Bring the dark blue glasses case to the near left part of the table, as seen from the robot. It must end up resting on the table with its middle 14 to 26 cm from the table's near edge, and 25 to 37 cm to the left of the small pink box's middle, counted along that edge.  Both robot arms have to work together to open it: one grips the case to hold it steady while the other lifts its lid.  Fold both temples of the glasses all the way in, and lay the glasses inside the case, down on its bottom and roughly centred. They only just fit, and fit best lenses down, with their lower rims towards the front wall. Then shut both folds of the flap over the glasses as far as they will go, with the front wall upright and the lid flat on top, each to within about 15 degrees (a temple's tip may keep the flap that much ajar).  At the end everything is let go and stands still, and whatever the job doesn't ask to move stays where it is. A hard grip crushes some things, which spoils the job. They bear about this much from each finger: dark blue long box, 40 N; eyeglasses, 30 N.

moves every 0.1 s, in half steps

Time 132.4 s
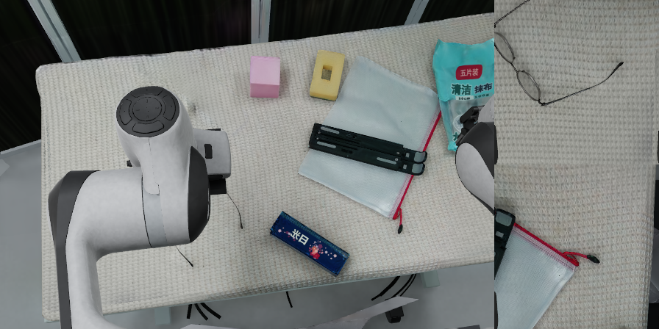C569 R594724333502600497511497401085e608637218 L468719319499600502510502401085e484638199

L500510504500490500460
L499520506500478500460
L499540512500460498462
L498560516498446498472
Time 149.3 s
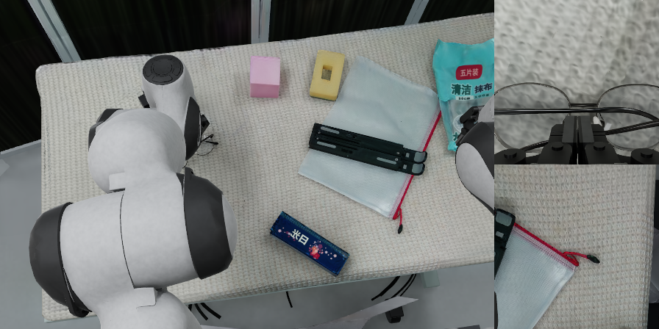C569 R594724333502600497511497401085e608637218 L463786368501600499584499554001e467645283

L515440492504502502540
L532426479502502502540
L540428470500502502540
L540438462500502502540
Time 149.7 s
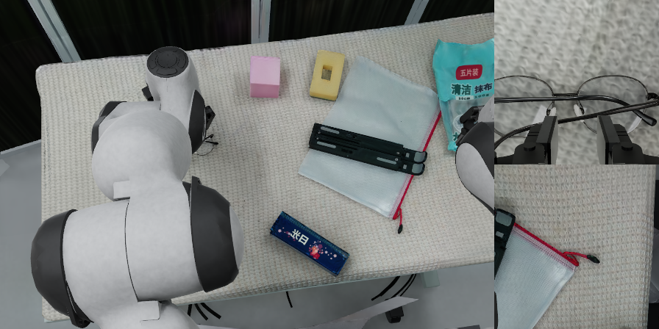C569 R594724333502600497511497401085e608637218 L467779369501600500585499553027e469642280

L526456463500500502540
L512472465498498502540
L503482470498496502531
L501488474498496502521
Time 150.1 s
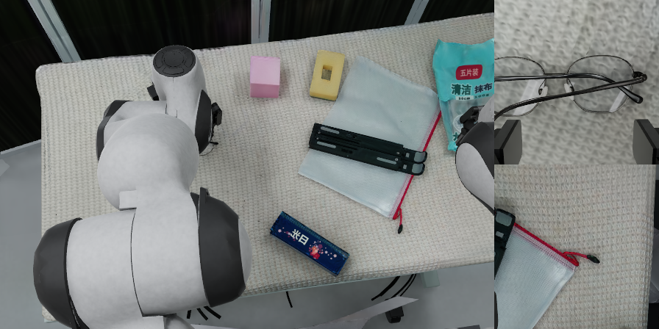C569 R594724333502600497511497401085e608637218 L469776368501600501585499552065e471640277

L501488476498496502512
L500488478
L500488480
L500488486
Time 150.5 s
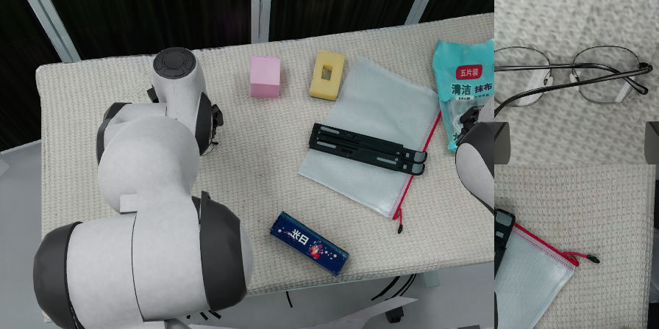C569 R594724333502600497511497401085e608637218 L469775365501600500585499553072e471639275

L501492492
L500496496
hold
L500504502
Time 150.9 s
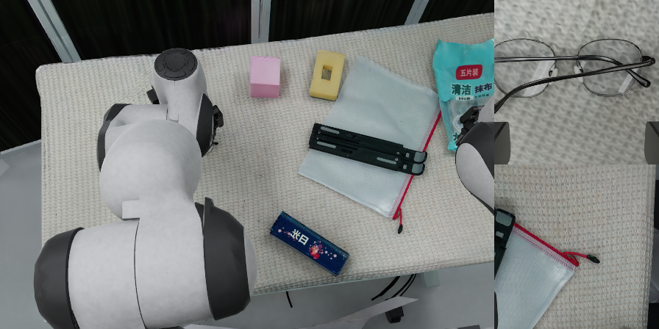C569 R594724333502600497511497401085e608637218 L469774364500600500584500554072e472638274

L500504504
L500504504
L500504504
L500504504
L500504504
L500504504
L502504504
L502504504
L500504504
L500504504
L499502506
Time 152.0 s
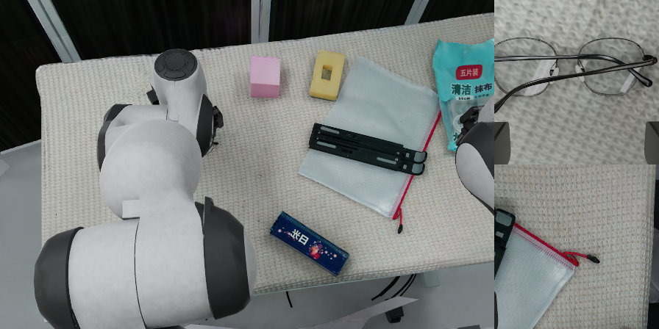C569 R594724333502600497511497401085e608637218 L469775364500600500584500554072e472639274

L499502506
L499500506
L500500504
hold
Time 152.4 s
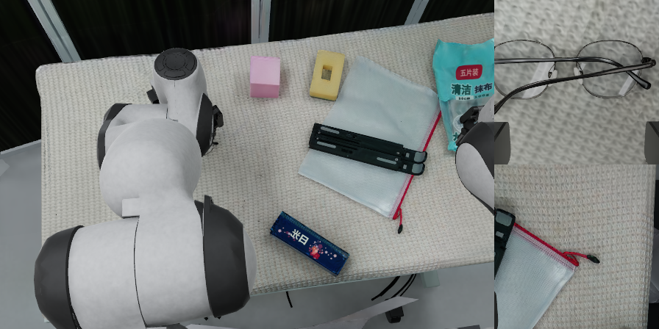C569 R594724333502600497511497401085e608637218 L469775365500600500584500554072e472639274

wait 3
L511498491
L524496483500498500500
L546492467500492500500
L564488449500488500500
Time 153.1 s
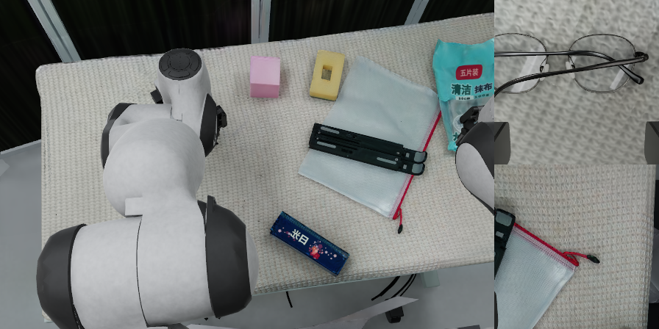C569 R594724333502600497511497401085e608637218 L472775364501600499584500555072e473638274

L587480425502484500500
L601472409502482502500
L610466398504480502500
L610464394506478503500
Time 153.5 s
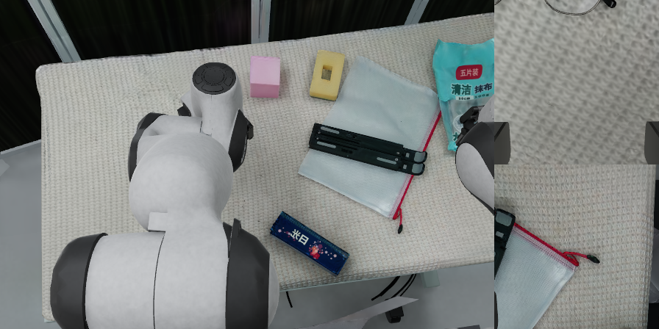C569 R594724333502600497511497401085e608637218 L488774355501600497579501562072e478636268

L607466391506478503500
L603470391506478503500
L601476390501478508500
L599482390495476511500
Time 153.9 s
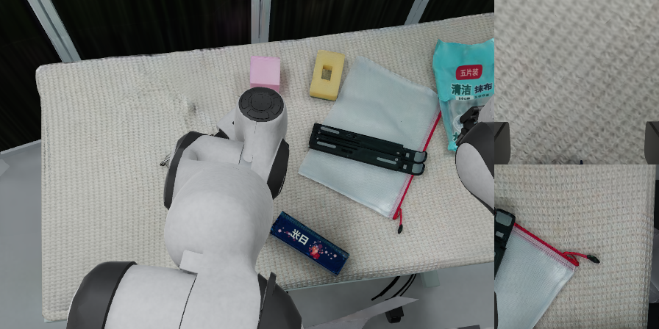C569 R594724333502600497511497401085e608637218 L506771341501600497572502569072e484632258

L599488392490476515500
L597492392486476519500
L594494396486478519500
L592496398486478519500
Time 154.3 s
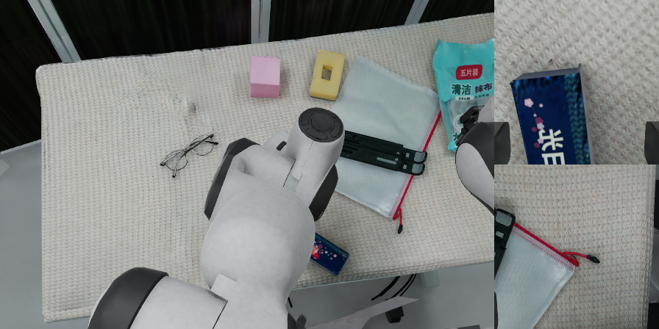C569 R594724333502600497511497401085e608637218 L524771327495599489564512576072e488631253

L582496411486480519500
L575496422486480517500
L555498442489484513500
L541502456491488509500
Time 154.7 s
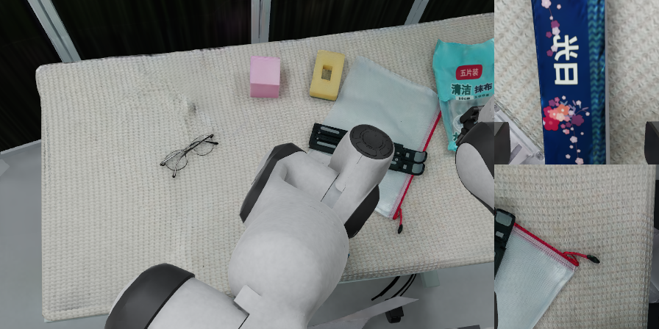C569 R594724333502600497511497401085e608637218 L536770316489598484557520580072e491631252

L521504474493490507500
L508506485493494505500
L499504490496496504500
L497504492
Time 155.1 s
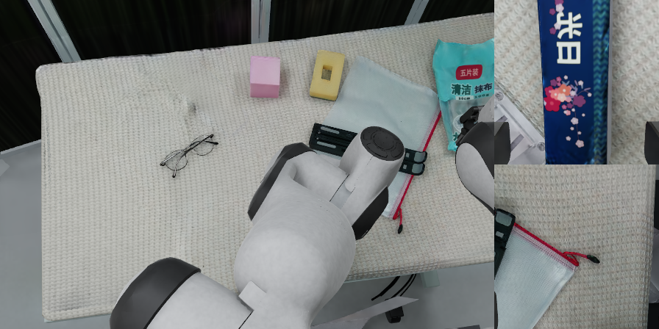C569 R594724333502600497511497401085e608637218 L538770314488598482555522581072e491632253

L495504491
L495502491
L495502493
L496502496
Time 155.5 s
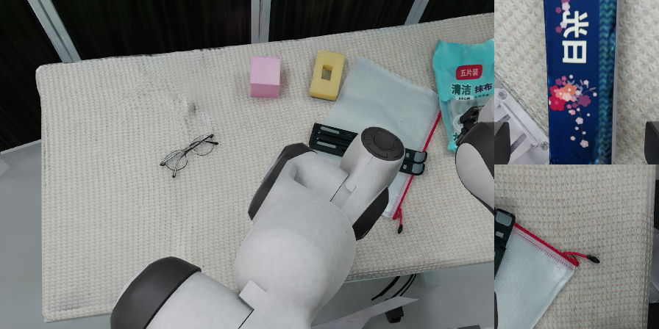C569 R594724333502600497511497401085e608637218 L538770313487597481554523581072e491632253

hold
hold
hold
hold
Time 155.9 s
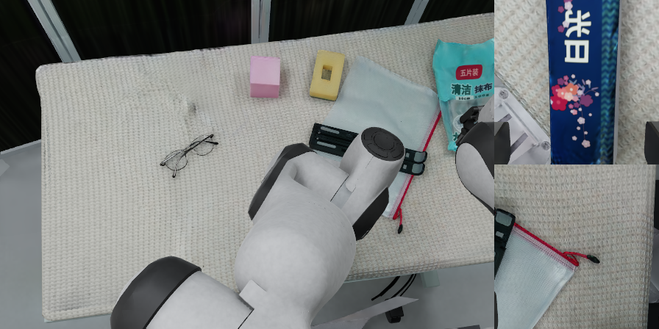C569 R594724333502600497511497401085e608637218 L538771313487597480553523581072e491632254

hold
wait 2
L494520499
L488538499
L482556498
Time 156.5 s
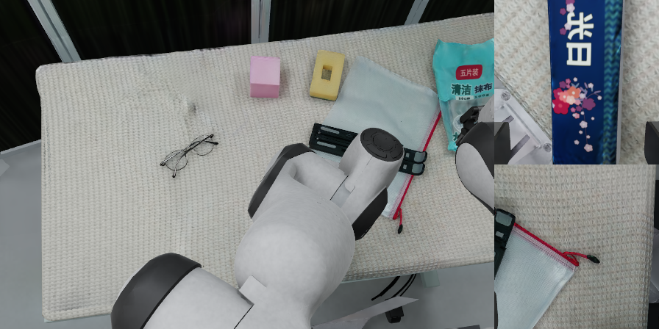C569 R594724333502600497511497401085e608637218 L537772313487597480553524581072e491632255

L480570498
L484574498
L488568499
L494560499
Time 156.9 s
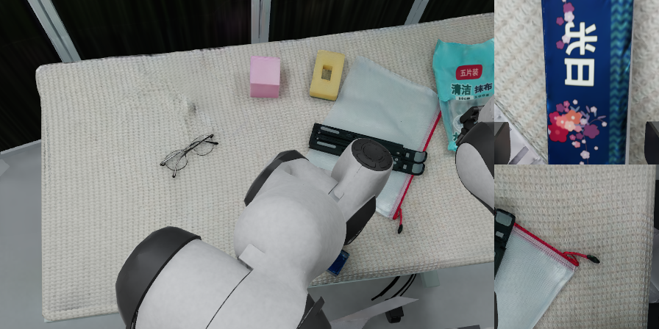C569 R594724333502600497511497401085e608637218 L535781312486597479554525581072e491634263

L498542502
L498534504
L498528504
L497526506
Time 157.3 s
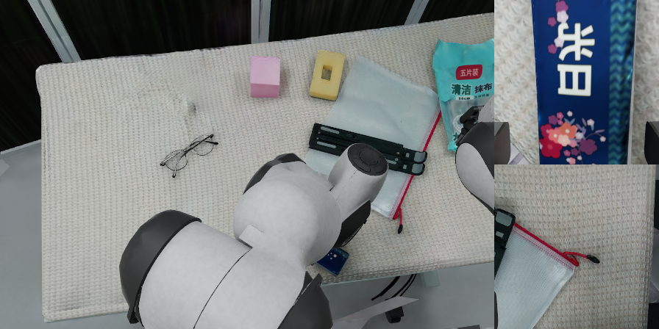C569 R594724333502600497511497401085e608637218 L535786311486597478553525581072e492636267

L498526504
L498528504
L500528504
L500526502
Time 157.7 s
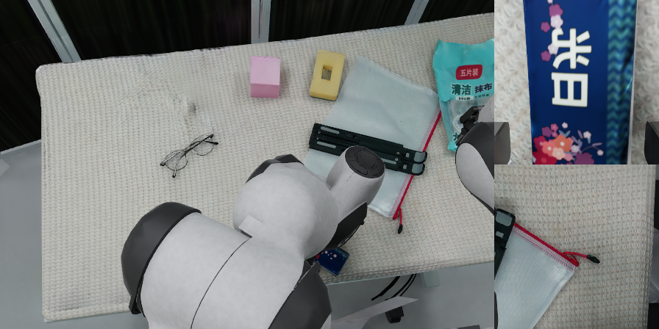C569 R594724333502600497511497401085e608637218 L534789311487597479553525581072e492637270

L500520502
L502514504
L502508504
L501506506
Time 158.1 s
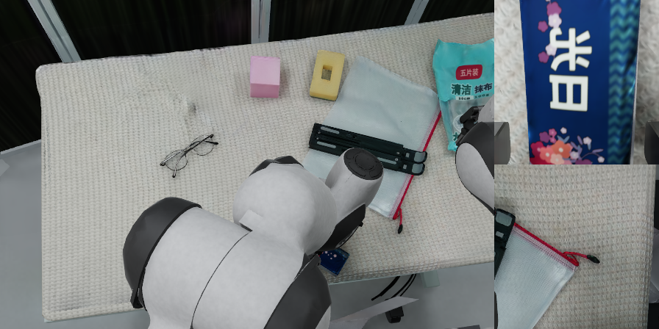C569 R594724333502600497511497401085e608637218 L534790311487597478553526581072e492638272

L501504506
L501504506
L500504504
hold
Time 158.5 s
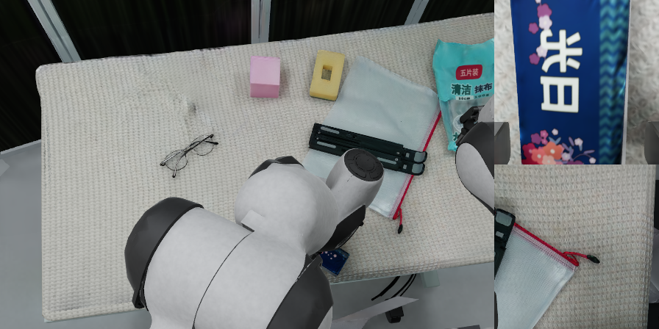C569 R594724333502600497511497401085e608637218 L535791312487597480554524581072e492638272

L498502498
hold
hold
hold
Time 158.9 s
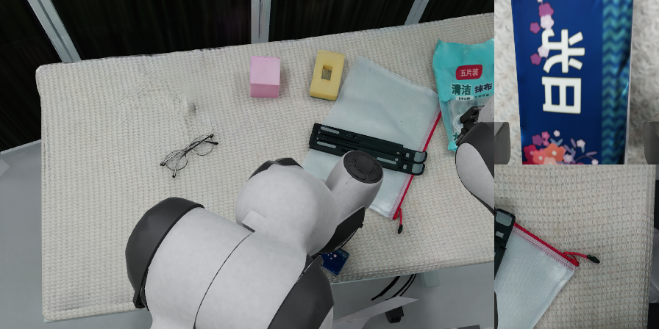C569 R594724333502600497511497401085e608637218 L534791312487597480554523581072e492638272

hold
hold
L500500500500498500460
L500500500500498500460
L500500500500500500460
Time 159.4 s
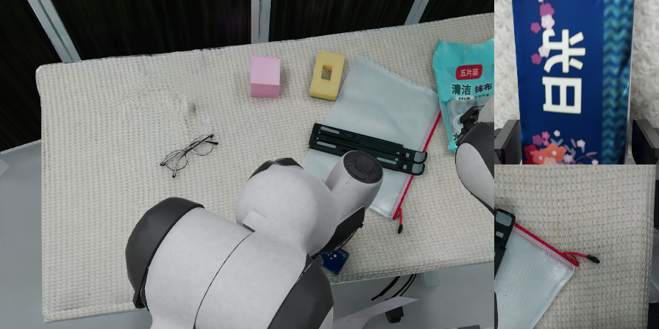C569 R594724333502600497511497401085e608637218 L534791312487597480553523581057e492638272

L500500500500500500460
L498496500500500500460
L498496500500500500460
L500496500500500500460
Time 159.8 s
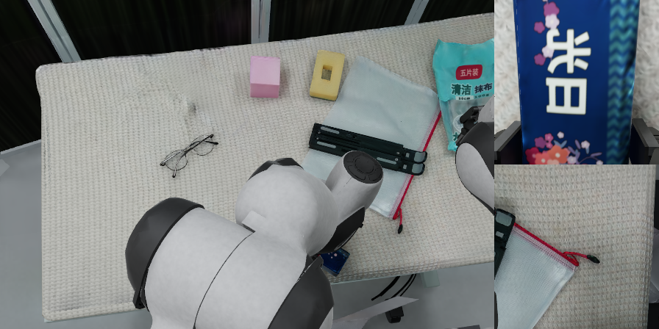C569 R594724333502600497511497401085e608637218 L534791312487597480553523581054e492638271

L500496500500500500460
L500496500
L500496500
L500496500
L500496500
L500472500
L500450500
R482500502502490504460 L480414502
R463502504503478508460 L459382504
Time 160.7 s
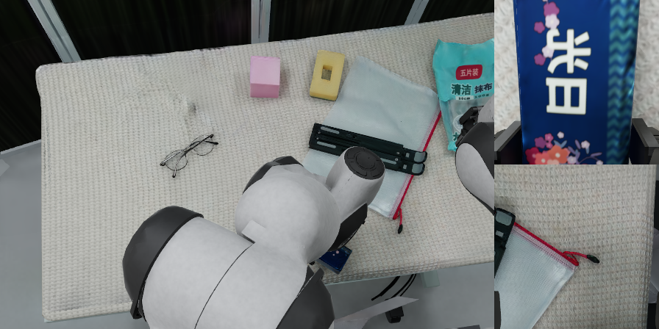C569 R593724333502600498513497401077e608637218 L535786312488597480552523582054e492636267

R437504505504462515460 L412394510500510500490
R417506509504452519460 L376416514500518500490
R398512509504440523460 L352450514500546502490
R388518512503432525460 L346476511496572502490
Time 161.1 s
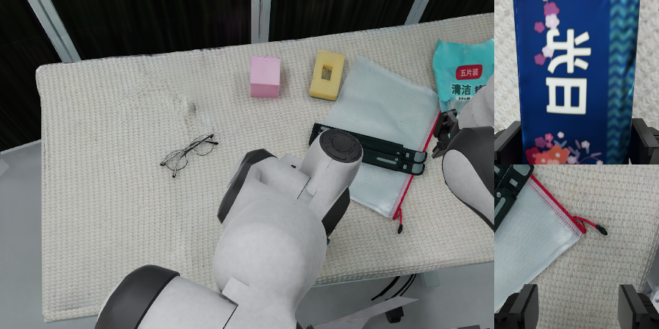C569 R582724333495600500537501407039e612637219 L519775317485598483561522576054e489631252

R380522513501428526460 L350490509496592502490
R378524515501426526466 L358496514496602502490
R377528517503426527476 L361496519498608500490
R377528521505426525485 L361496521500610500490
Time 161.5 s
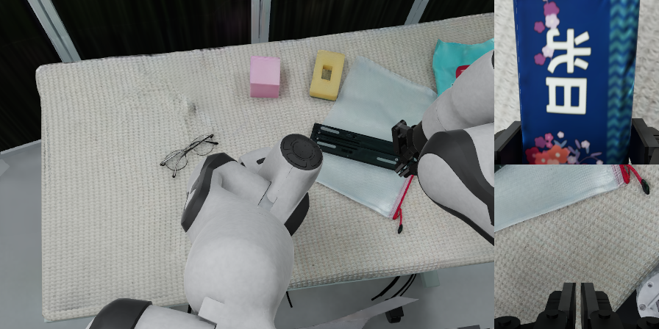C569 R564727333483599498568510427003e616635227 L498775320478597491590524537054e486630247

R377532524509428525495 L361494521500610500490
R377534524511428525500 L361494519500610500490
R377538524511428525500 L361496519498610500490
R377540524511428525500 L363498519498610500490
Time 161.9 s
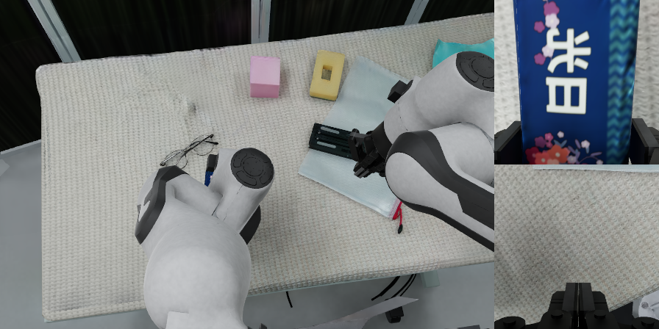C569 R547732334472596496587523458002e617632238 L477775324477597504596523485054e482629245

R376542526513428526499 L363500519500610500490
R376544528513428526499 L365502521500610502490
R376552530519430526499 L365504521500608502490
R374558532523432527499 L367510521498608502490
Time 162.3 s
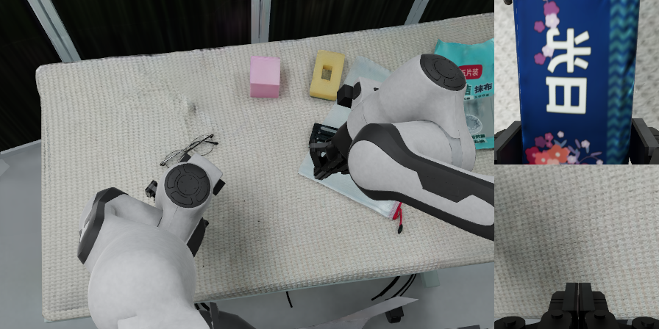C569 R529737336461592492592538494002e611630251 L457774327482597516576524439054e477629245

R374566532527432527499 L373518524498610502490
R374570530527432527499 L374526526496616502490
R376570532529434525499 L390542526498600502490e485520601
R375572536531434526499 L398558527498588504490e494530626
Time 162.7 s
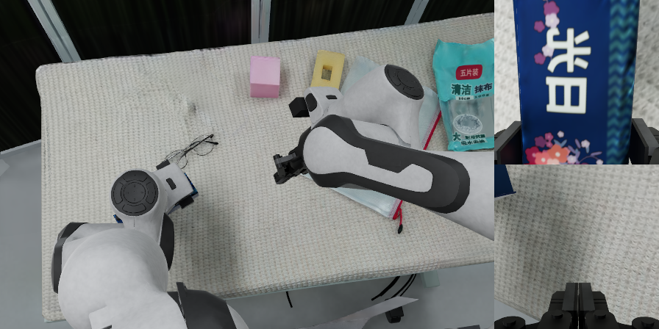C569 R512746336451586488581550530002e598630263 L445775329490597520552523418054e473630248

R373576538533436526499 L413576524499572506490e497540651
R371580538535436528499 L424596518499560506490e489550668
R369588538537438528499 L436602511499548508490e486554665
R367594536541440529499 L453606505497540508490e480556659
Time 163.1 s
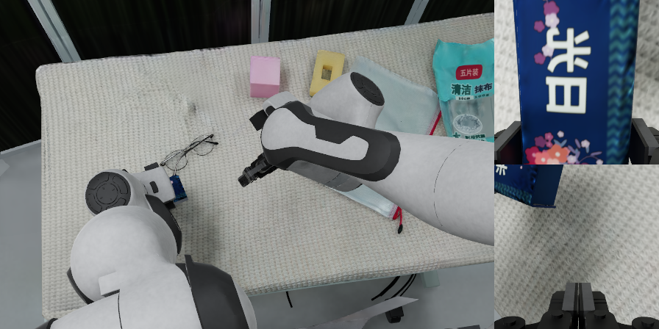C569 R495756338443580485558553562002e582634272 L438778332494597523538524411054e472632257

R365598533541442531499 L466606500497532508490e471558648
R365600533541442531499 L476602497495524506490e465558633
R384590533537450528499 L486586498495518506490e466550609
R398580533532460524499 L494566503496514504490e469540581
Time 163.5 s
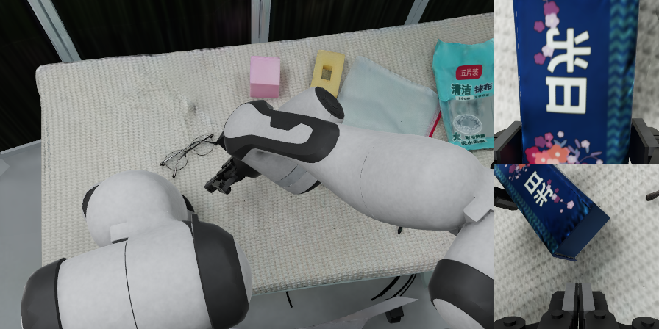C569 R478768340437575482530545584002e567643281 L435787330493597523530524408054e471636268

R412568532528466523499 L497546510496510502490
R418560529526470523499 L494526517498508500490
R439540525516480518499 L492512517
R457526521509488511499 L494508513
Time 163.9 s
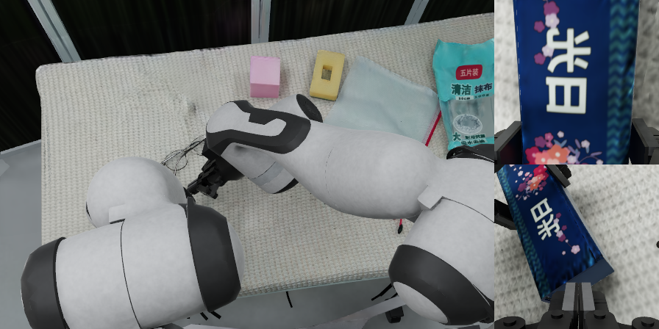C569 R469776342433572481514537592002e560650286 L435790330493597522527523407054e469639273

R474512517503494508499 L495508511
R480504514501498506499 L497508508
R485502512 L499508506
R487502511 L504506504
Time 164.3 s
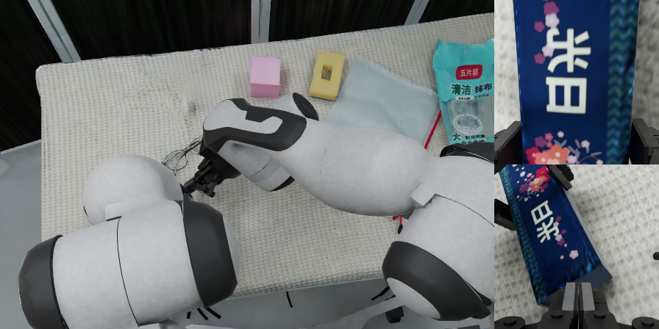C569 R467776343433571481512536593002e559651288 L434791332493597522526523406054e468639274

R489504509 L504504502
R493506505 L504502500
R496506504
hold
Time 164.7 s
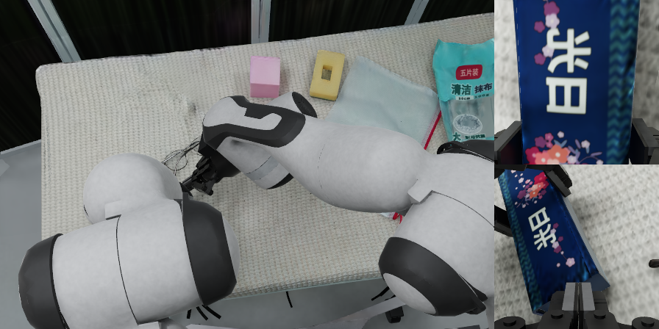C569 R466777344432570481511536593002e558652289 L435791332494597522526523406053e468639275

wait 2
R500496498
R502496498
R502498498
R502498498
R502498498
R502498498
R502498498
R502498498
R502498498
R502498498
R502498498
R502498498
R502498498
R502524496
R501548494500502500499
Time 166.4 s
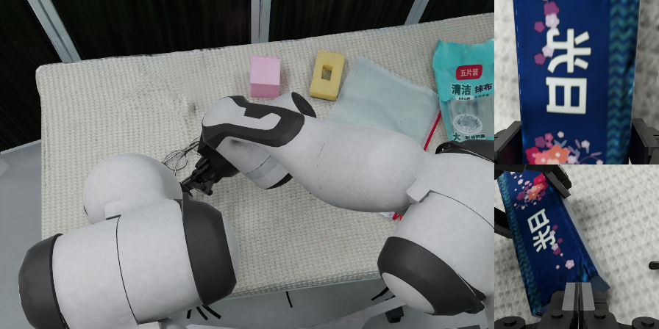C569 R466778344431570481512536592002e558653289 L435791332494597522526523406053e468639275

R501550494
R500564496
R500566500
R497564506504502498499
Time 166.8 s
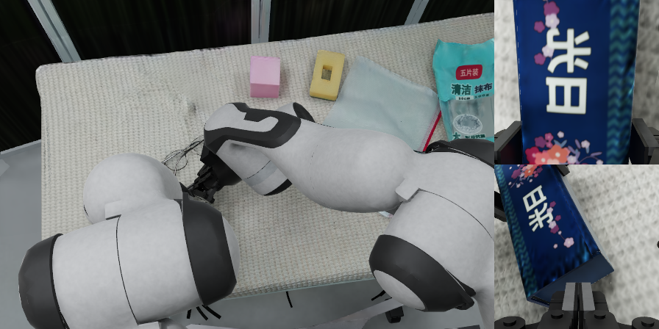C569 R467784341431570480512538592002e556655291 L435791332494597522526523406053e468639275

R495556509
R490540513
R490528515
R490518517
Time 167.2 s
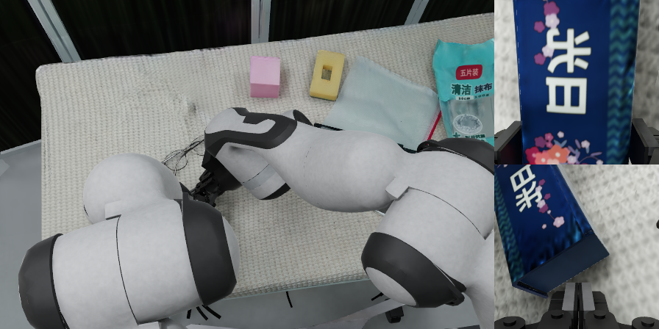C569 R467789341431570481512537592002e554658292 L435791332494597522526523406053e468639275

R490514517
R483514512
R477514509
R475514505
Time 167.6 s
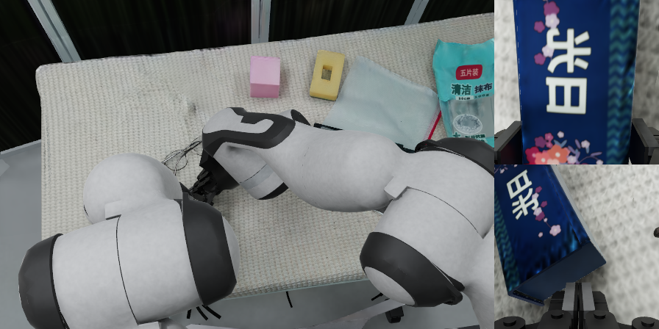C569 R465789341431570482512536592002e554658292 L435791332494597522526523406053e468639275

R475512505
R475512505
R475512503
R477512504
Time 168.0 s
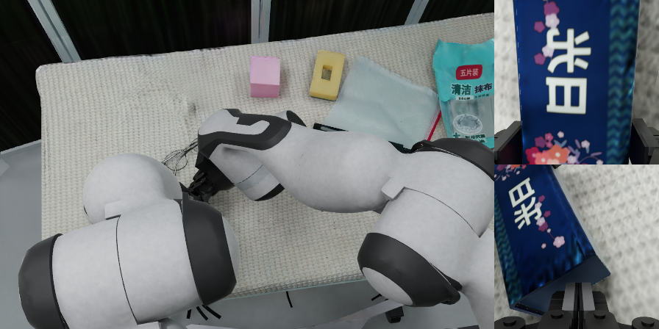C569 R464789341431570482512536593002e553659292 L434791332494597522526523406053e468639275

R477512504 L504502498
R479512504 L504502498
R479512504 L504502498
R479512504 L504502498
R479512504 L504502498
R479512504 L504502498
R479512504 L504502498
R479512504 L504502498
R485504504 L504502498
R491496507 L504502498
R491486505 L504502498
R493476505 L504502498
R494468501 L504502498
R496460496 L504502498
